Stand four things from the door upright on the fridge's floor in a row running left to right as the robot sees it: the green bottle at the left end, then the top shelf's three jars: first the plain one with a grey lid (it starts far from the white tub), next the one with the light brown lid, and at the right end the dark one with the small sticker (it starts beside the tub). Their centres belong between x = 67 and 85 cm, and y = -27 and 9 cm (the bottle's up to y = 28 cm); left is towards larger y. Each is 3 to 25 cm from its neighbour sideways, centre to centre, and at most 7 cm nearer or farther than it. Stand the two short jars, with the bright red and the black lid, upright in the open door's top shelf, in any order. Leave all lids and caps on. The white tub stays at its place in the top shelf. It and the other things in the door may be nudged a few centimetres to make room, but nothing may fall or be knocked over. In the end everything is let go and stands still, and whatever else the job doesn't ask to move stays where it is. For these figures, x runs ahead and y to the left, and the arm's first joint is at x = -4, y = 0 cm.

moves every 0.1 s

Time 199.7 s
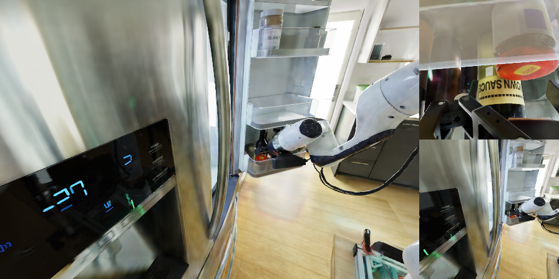C526 R567616440481568570402495479079e625517316

R502492476501501496500
R504493478501501496500
R503493479501501496500
R503494480501501496500
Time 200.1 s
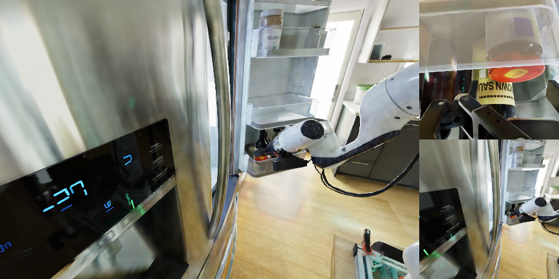C526 R566615436481568570403496477079e626516313

R503494480501502496500
R503494480501502496500
R504494482501502496500
R505494484501502496500
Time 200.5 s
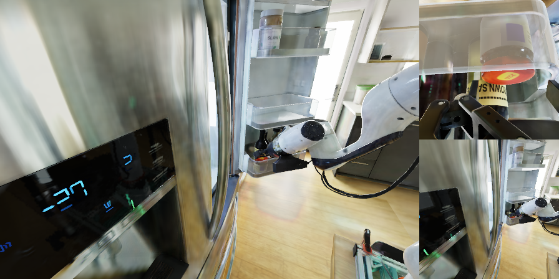C526 R565615434480568570403497476079e626516311

R507494487501502496500
R508494489501502496500
R508494490501503496500
R508495490501503497500
